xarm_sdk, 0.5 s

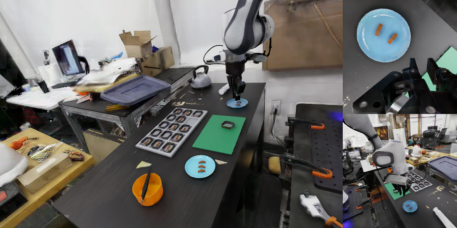R 415 -217 79, 1 -2 -100, -61 80 -2, 21. Camera 225 530 450, 54 -70 -47, -84 -50 -22
arm.set_servo_cartesian([415.2, -217.1, 79.1, -178.9, -0.1, -142.7])
arm.set_gripper_position(205)

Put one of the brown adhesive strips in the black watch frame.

arm.set_servo_cartesian([426.7, -299.1, 55.6, -180.3, -0.3, -169.7])
arm.set_gripper_position(212)
